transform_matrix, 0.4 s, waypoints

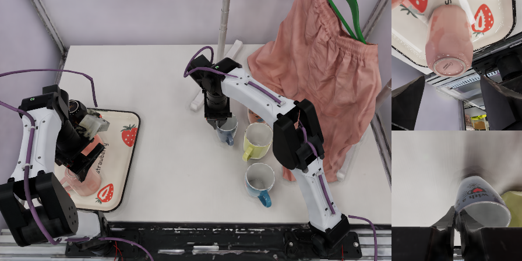R 348 -20 82, 18 -2 -98, -1 -100 2, 7. L 176 383 136, -4 -1 -100, -57 -82 3, 82. Camera -170 17 948, 50 3 -87, 1 -100 -3
right matrix: 0.983 -0.005 0.184 0.348 -0.001 -1.000 -0.023 -0.020 0.184 0.023 -0.983 0.082; gripper: 0.007
left matrix: 0.821 -0.569 -0.043 0.176 -0.570 -0.822 -0.006 0.383 -0.032 0.029 -0.999 0.136; gripper: 0.082

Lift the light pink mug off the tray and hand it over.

right matrix: 0.979 -0.006 0.202 0.352 -0.006 -1.000 0.000 -0.015 0.202 -0.001 -0.979 0.073; gripper: 0.000
left matrix: 0.828 -0.561 -0.001 0.184 -0.561 -0.828 0.003 0.381 -0.003 -0.002 -1.000 0.102; gripper: 0.083
